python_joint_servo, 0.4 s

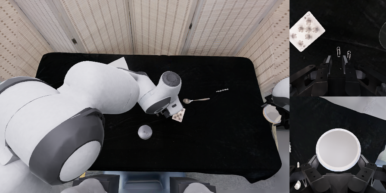R joints -15 -7 -25 -142 -5 135 -9, 358 -542 205, 0 0 -100, -95 -32 0, 81. L joints -15 26 -22 -128 20 151 50, 424 -90 49, 0 0 -100, -53 85 0, 23. Camera 133 -9 861, 41 2 -91, 4 -100 -1
right.servo_j([-0.260, -0.123, -0.430, -2.476, -0.080, 2.360, -0.160])
right.gripper.move(0.081)
left.servo_j([-0.259, 0.461, -0.391, -2.228, 0.352, 2.637, 0.879])
left.gripper.move(0.023)

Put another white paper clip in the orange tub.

right.gripper.move(0.042)
left.servo_j([-0.274, 0.470, -0.378, -2.232, 0.359, 2.651, 0.850])
